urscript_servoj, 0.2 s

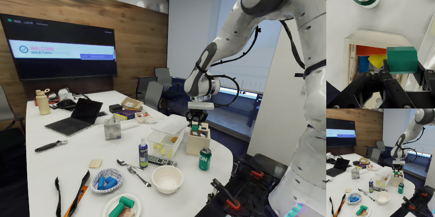R joints -11 25 -8 -127 5 152 24, 521 -180 209, 0 0 -100, 74 67 0, 40. Camera 43 505 609, 71 -62 -34, -65 -76 3
servoj([-0.1919, 0.4436, -0.1350, -2.2122, 0.0936, 2.6463, 0.4239])
rq_move(138)

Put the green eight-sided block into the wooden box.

servoj([-0.2480, 0.5110, -0.1407, -2.1212, 0.1250, 2.6236, 0.4016])
rq_move(253)
